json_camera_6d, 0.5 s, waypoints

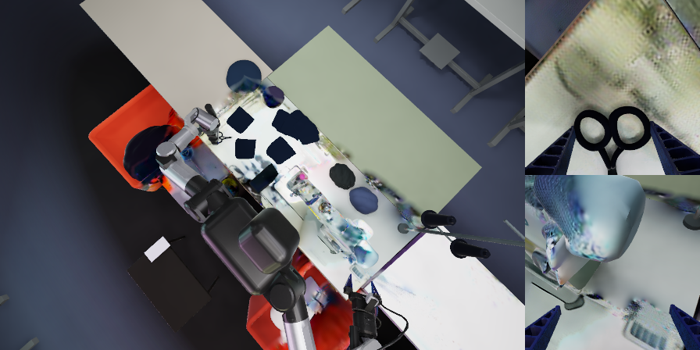R 472 498 1077, 26 -68 68, 95 32 -4, 103. L -271 -230 1373, 0 16 99, -2 -99 16, 73. Camera 1334, 0 -15 -99
{"right": {"position": [0.472, 0.498, 1.077], "rotation": [0.187, -0.659, -0.728, 0.948, 0.315, -0.043], "gripper": 0.103}, "left": {"position": [-0.271, -0.230, 1.373], "rotation": [-1.000, 0.022, -0.002, -0.022, -0.987, 0.157], "gripper": 0.073}}

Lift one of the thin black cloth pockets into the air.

{"right": {"position": [0.472, 0.498, 1.077], "rotation": [0.187, -0.659, -0.728, 0.948, 0.315, -0.043], "gripper": 0.103}, "left": {"position": [-0.271, -0.231, 1.373], "rotation": [-1.000, 0.022, -0.001, -0.021, -0.988, 0.156], "gripper": 0.090}}
